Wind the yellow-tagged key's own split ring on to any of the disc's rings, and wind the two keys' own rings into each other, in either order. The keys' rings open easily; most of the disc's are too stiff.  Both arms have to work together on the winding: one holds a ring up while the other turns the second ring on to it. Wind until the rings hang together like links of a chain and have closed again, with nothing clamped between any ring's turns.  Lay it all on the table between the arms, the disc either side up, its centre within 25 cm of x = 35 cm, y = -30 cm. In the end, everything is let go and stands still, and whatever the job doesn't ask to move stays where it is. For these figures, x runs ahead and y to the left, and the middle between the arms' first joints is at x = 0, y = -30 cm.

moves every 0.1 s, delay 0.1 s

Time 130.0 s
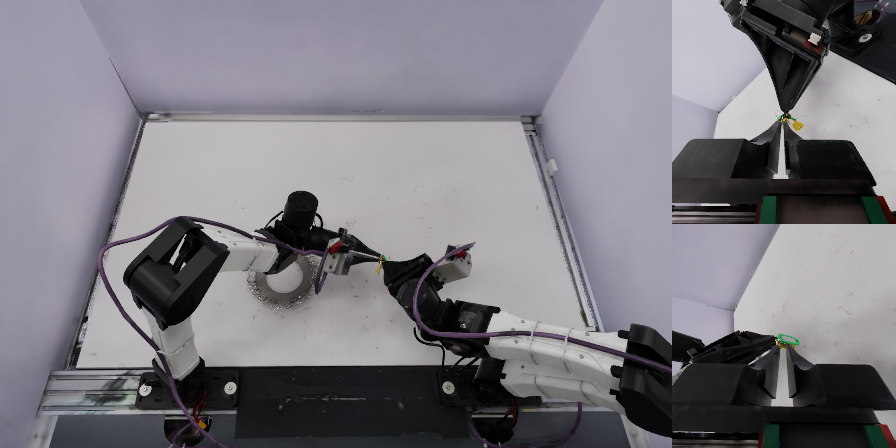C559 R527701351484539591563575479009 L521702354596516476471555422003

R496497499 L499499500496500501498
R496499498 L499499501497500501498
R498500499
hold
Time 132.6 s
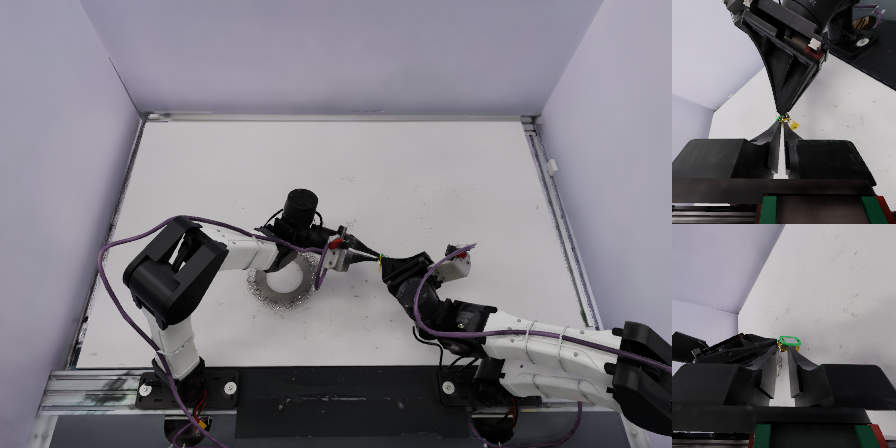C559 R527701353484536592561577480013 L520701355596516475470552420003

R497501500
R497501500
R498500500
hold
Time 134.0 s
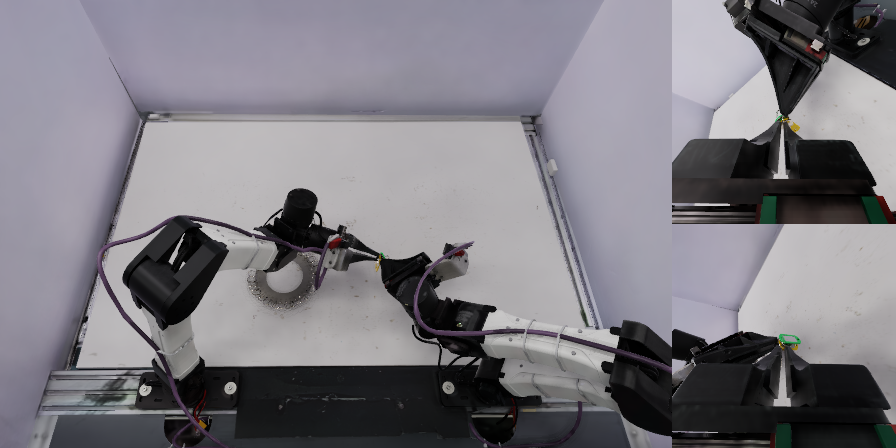C559 R525701353482537591561577481003 L520701355596516475471552420003

R500498501
R500498501
R500498501
R500498501
R500498501
R500498501
hold
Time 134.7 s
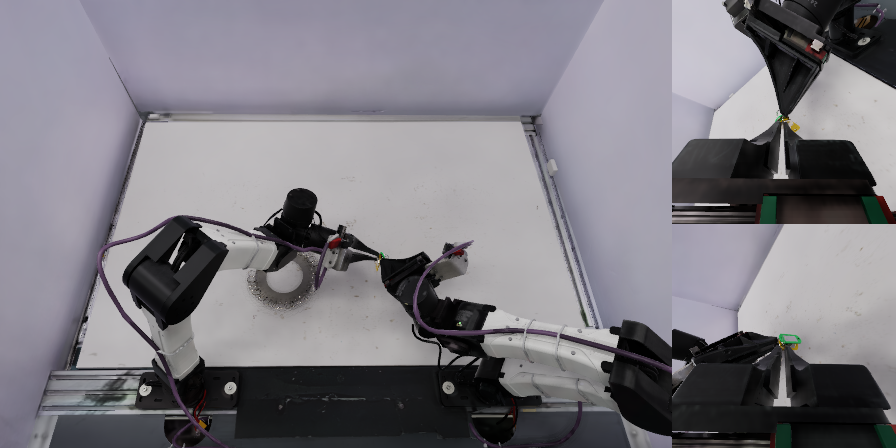C559 R525701353482537591562576481003 L520701355596516476471552420003

hold
hold
hold
R499499500496496498498 L500501501497500501498
R499499501492492495498 L500500502495501502498
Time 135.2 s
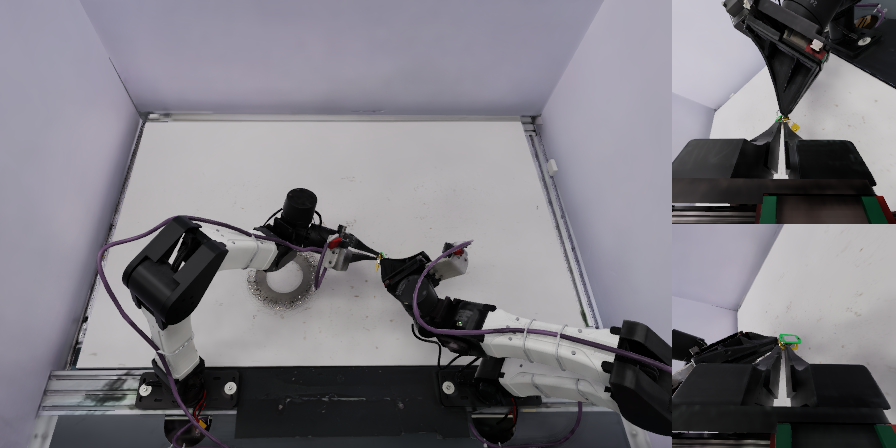C559 R525701353482538591562576481003 L520701355596516476471552420003

R499499500489488493498 L500500503492501503498
R498501497487485492498 L500502501489502504498
R497505493485483491498 L499506497488503505498
R496508491484482490498 L498509495487504505498
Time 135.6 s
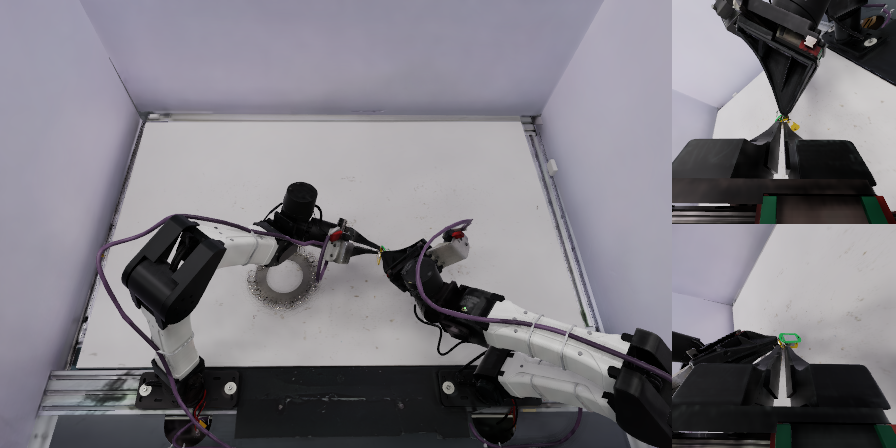C559 R526698356478546586566572479003 L521699358596516477472551419003

R495510490483482490498 L498510494487506505498
R494511489482482490498 L498511493487506504498
R495512489482482490498 L499511493487507504498
R496513487482482490498 L499512493488507504498
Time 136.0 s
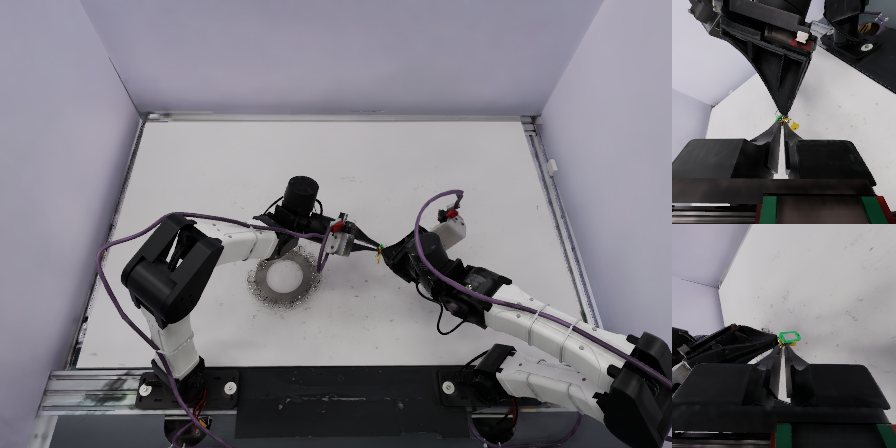C559 R525697357471558576573565478003 L520698359596517476471546416003

R497514486486486493498 L500512493489507504498
R497513485490490495498 L500512492491506503498
R498512485493493497498 L500511492493505502498
R499511488495495497498 L501510494495505501498
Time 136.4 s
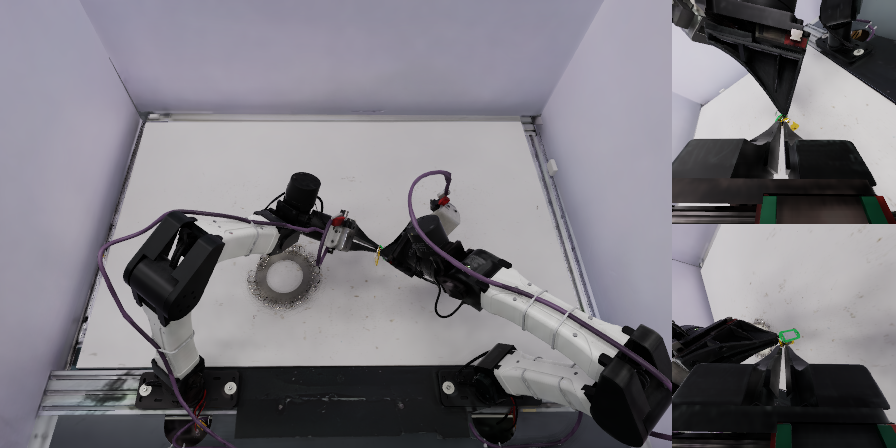C559 R524697357468567567578559479003 L520699358594518472467539414003

R500510490496496498498 L501509496496504500498
R500509491496497498498 L501508497497503500498
R499508493497497499498 L500506498
R499505496 L500504501
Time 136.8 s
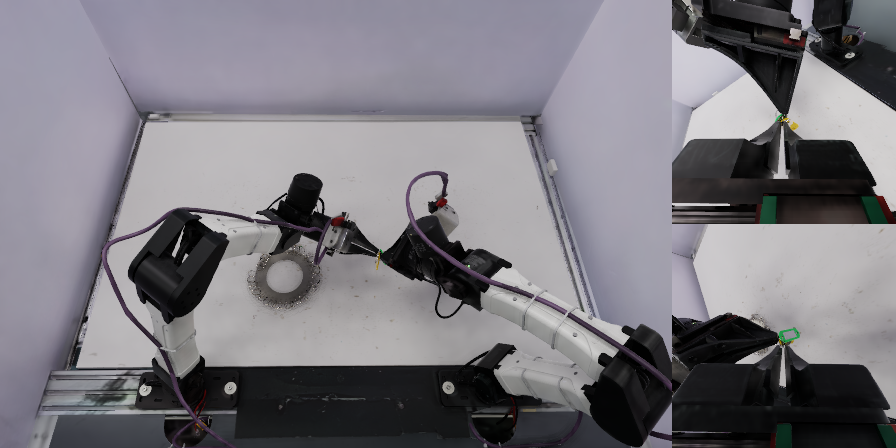C559 R525699355467570564580557479003 L520700357593516467464537414003

R500504497 L500502502
R500503498 L500502502
R500503499 L500501502
R500503499 L501501502
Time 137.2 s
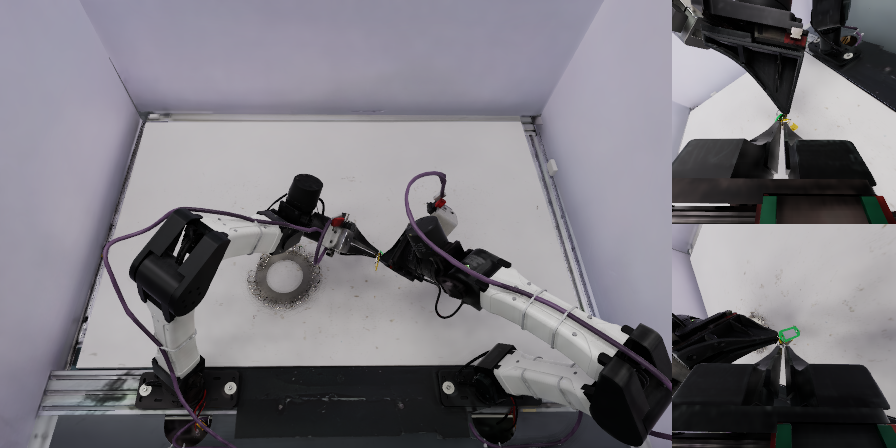C559 R524699354466570563580556480003 L520701356593516467463536414003

R500502500 L501501502
R501502500 L500500502
L500500502
L500499502
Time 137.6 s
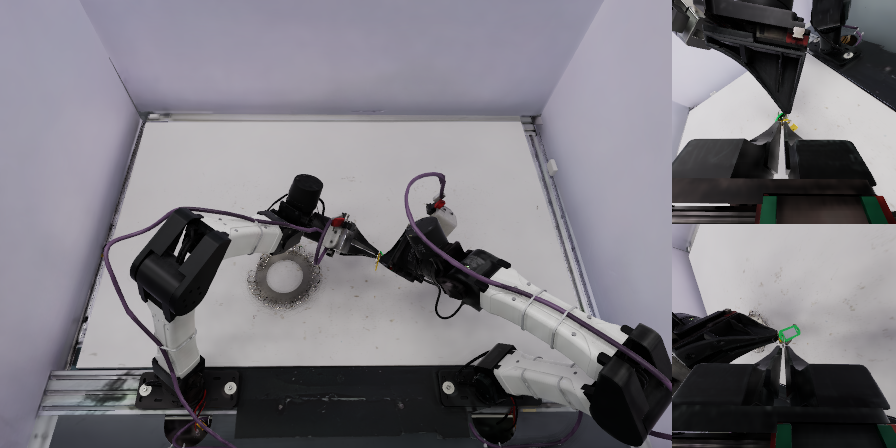C559 R524700354466570562580556480003 L520701357593516467463536414003

hold
hold
hold
hold
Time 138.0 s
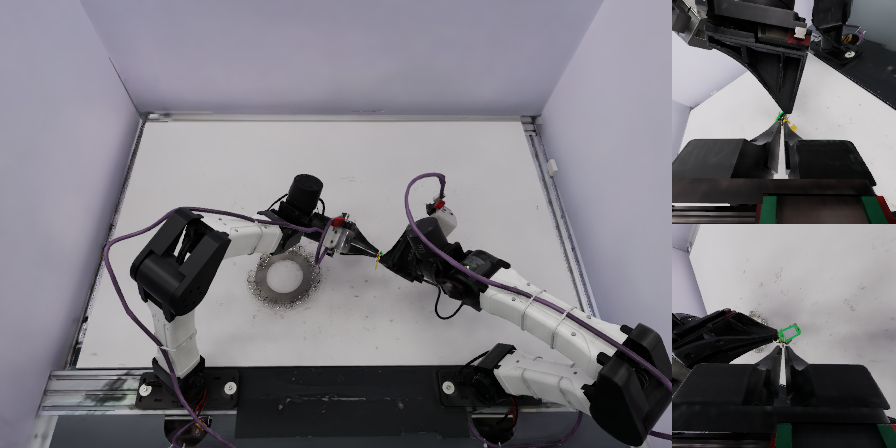C559 R524700354466570562580557480003 L520701357593516468464537414003

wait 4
R501500501496498497498 L500500500504501499498
R500499501491495495498 L500500500509503497498
R499499501487492493498 L499500500513504495498
R498499500484490492498 L499500499516505494498
R498500498483488492498 L498500497517506494498
R498500496483487492498 L498501495517508493498
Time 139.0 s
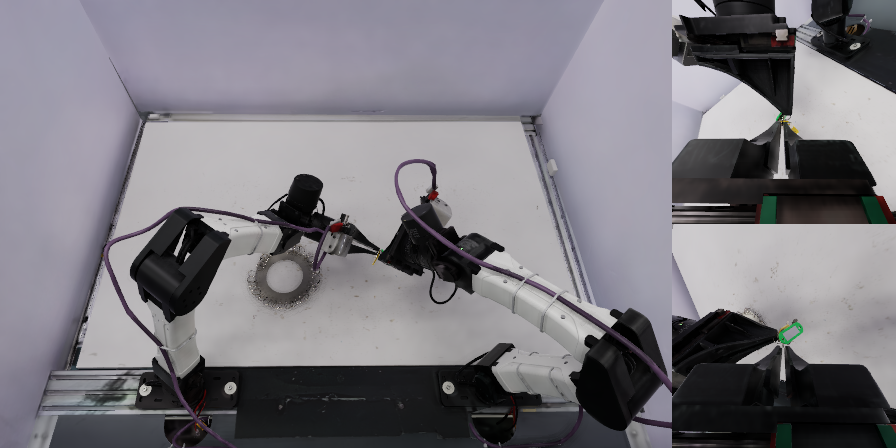C559 R524700356468578553584550478003 L520701358593517468464547420003

R498500494480486492498 L497501494519507492498
R497500493479486492498 L496501492520507492498
R497500492477486492498 L496501491521507491498
R497499492477487493498 L497499492523507490498
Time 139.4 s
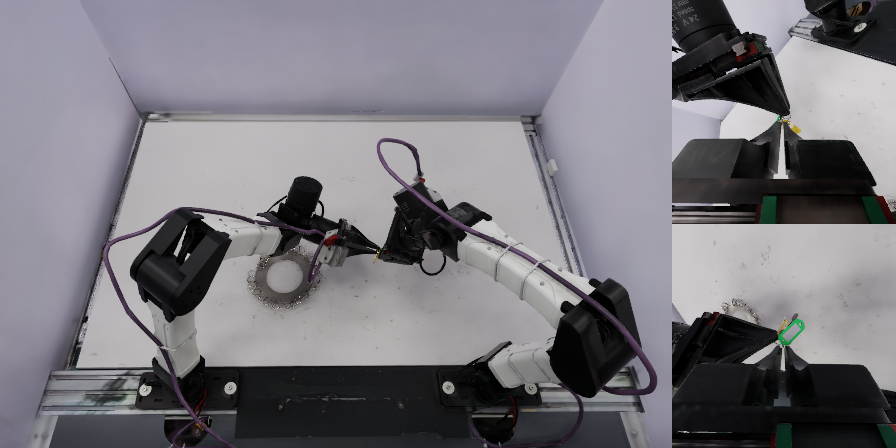C559 R523700357471589536590538479003 L520702359593517467464562430003

R498496492483490496498 L498497493518506491498
R499495492489493499498 L498496493512505494498
R499495492494495501498 L498495494507504496498
R499494494496497502498 L499494494505504496498
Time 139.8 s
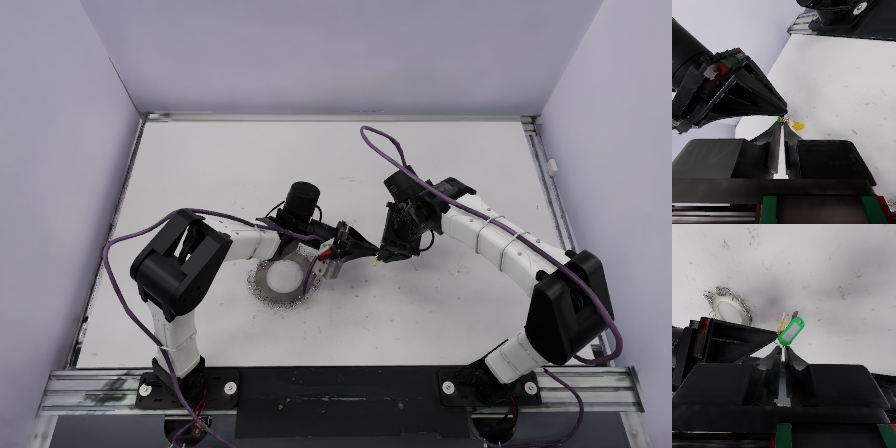C559 R523701356475594521594529481003 L520702358593517467466573441003

R498495495496497502498 L499495494503503497498
R498495496496498502498 L499495493503503497498
R498496497497498502498 L499495495502503498498
R499497498 L498497497
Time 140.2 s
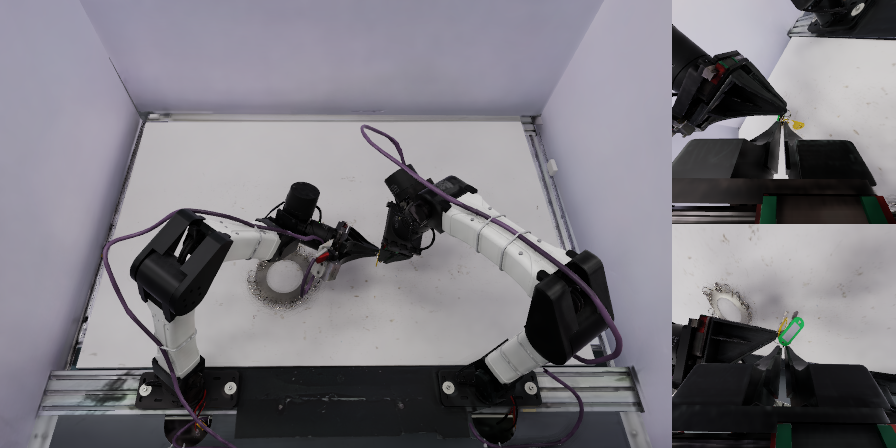C559 R523700355474595519594530482003 L520702357593515465466575444003

L498498498
L499499498
hold
R499501501
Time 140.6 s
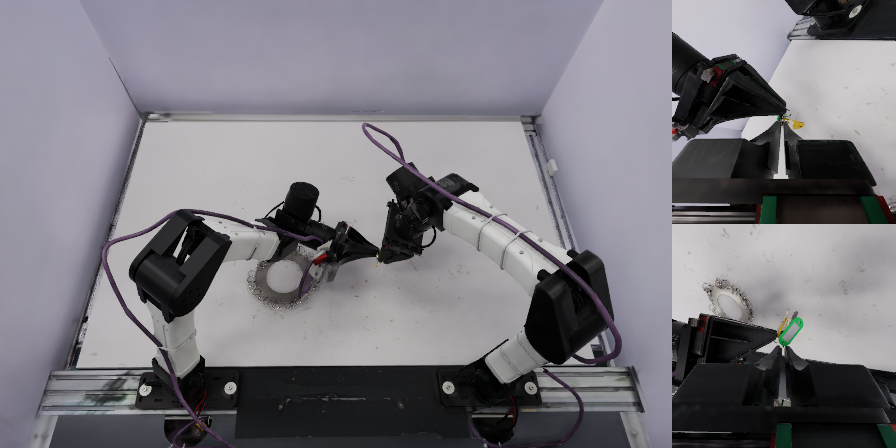C559 R523699355472595517594530482003 L520701357592515464466577445003

R499501502
R499501502
R500501502
R500500502
